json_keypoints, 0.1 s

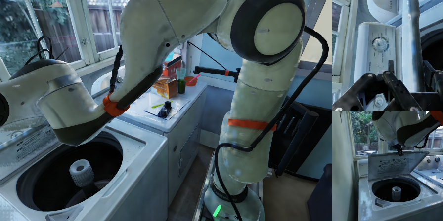R 585 126 318, 55 -65 -53, -66 4 -75, 45. Camera 43 437 647, 35 -76 -55, -91 -42 0
{"arm": {"points": [518.7, 204.5, 380.7, 606.2, 125.0, 341.9, 562.8, 127.9, 293.3]}}

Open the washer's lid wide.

{"arm": {"points": [587.8, 192.2, 430.8, 678.7, 122.1, 382.9, 633.0, 125.0, 336.4]}}
